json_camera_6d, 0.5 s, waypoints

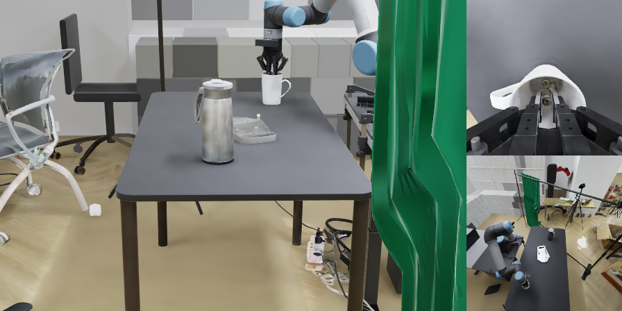R 157 -320 2718, 0 96 29, -92 -12 38, 12. Camera 614, 1 -95 -30
{"arm": {"position": [0.157, -0.320, 2.718], "rotation": [-0.397, 0.269, -0.878, -0.918, -0.120, 0.378], "gripper": 0.012}}

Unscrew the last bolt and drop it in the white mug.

{"arm": {"position": [0.157, -0.320, 2.718], "rotation": [-0.395, 0.269, -0.878, -0.918, -0.120, 0.377], "gripper": 0.027}}
